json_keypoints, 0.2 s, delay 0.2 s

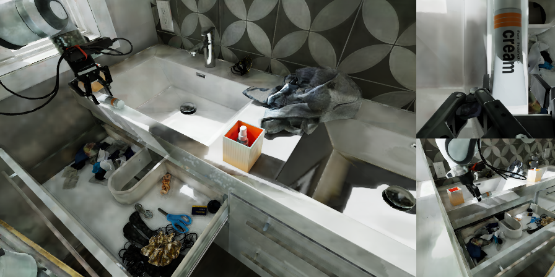R 522 155 12, -7 -32 -94, -99 16 2, 49. Camera 111 -489 444, 62 35 -71, 44 -89 -5
{"arm": {"points": [530.7, 194.3, 125.0, 556.2, 149.9, 11.2, 488.2, 161.1, 12.4]}}

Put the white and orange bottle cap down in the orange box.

{"arm": {"points": [530.8, 194.3, 126.4, 557.3, 147.9, 13.6, 489.4, 159.5, 13.8]}}
